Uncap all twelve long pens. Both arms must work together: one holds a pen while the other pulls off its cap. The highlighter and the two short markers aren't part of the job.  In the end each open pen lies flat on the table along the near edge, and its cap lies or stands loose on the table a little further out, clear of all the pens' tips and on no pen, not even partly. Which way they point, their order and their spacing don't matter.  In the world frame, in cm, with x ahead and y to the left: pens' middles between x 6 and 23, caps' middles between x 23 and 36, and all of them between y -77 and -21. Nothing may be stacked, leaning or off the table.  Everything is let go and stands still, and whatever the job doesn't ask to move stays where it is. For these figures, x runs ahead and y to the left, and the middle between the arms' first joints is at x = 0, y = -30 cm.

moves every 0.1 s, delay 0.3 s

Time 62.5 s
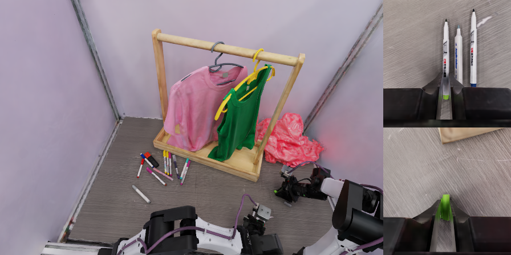C546 R600711348438564546561502579019 L560711309538565566587499451014

L496503499
L497503500
R501491502503500498500 L501489500500500498500
R502481505506500496500 L504476500500500494500
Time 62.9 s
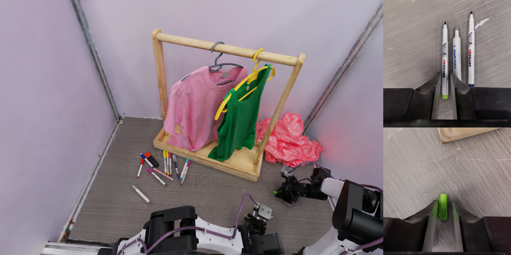C546 R600711348439564546561502579024 L561710309538565566587499451017

R504467508511500494500 L507457500501500489500
R505453512516500492500 L509438500501500484500
R503454510516499493508 L499438511501500486511
R501463507512499495508 L486447522501500490511
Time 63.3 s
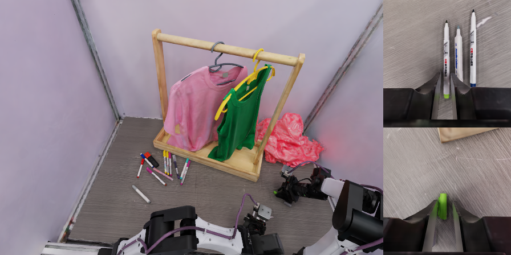C546 R601711348440565547561500579024 L560711309537565566587500451017

R499478504507499498506 L480469523501500496508
R498488502504499499500 L472489528501500500500
R498490502504499500500 L472497527500501502500
R498490502504499500500 L471496528
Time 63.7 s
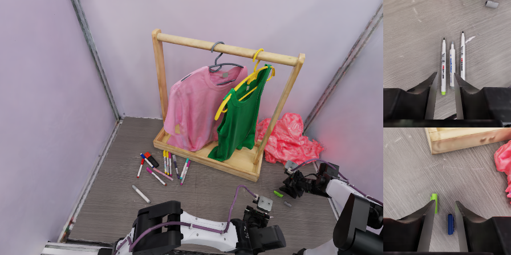C546 R603700351445563555561485578032 L560696313543560567588490453027

R498490502504499499500 L472489530501502498500
R498490502504499499500 L474484532502502496500
R498491502504499500500 L475486529502502496500
R498494502 L474489527502502497500
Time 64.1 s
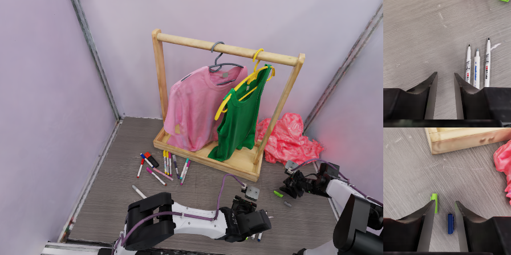C546 R603699351445563555561485578032 L550698323537563568590495456028

R497498501 L472492526502502497500
R497500501 L471493525502503498500
R497499501 L471492525502503497500
R497500501 L471492525502503497500
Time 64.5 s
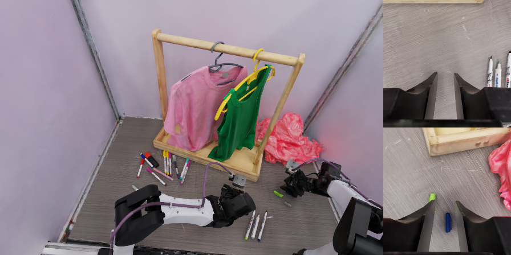C546 R603697351446562557560482578032 L541697333535562570591495459028

R498500501 L471492523502502496500
L470494521503502497500
L469495520503502497500
L469496519503503497500
